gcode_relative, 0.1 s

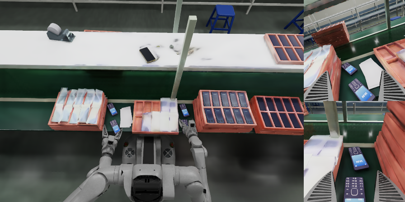R 489 -316 72, 82 3 -57, 3 -100 0, 99. L 363 271 190, 93 3 -37, -9 -95 -30, 119. Camera -105 -15 1394, 51 0 -86, 1 -100 1

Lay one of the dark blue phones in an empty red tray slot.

T1 G91 G1 X2.2 Y-1.1 Z-10.2 A0.1 B1.5 C-0.2 S77.0
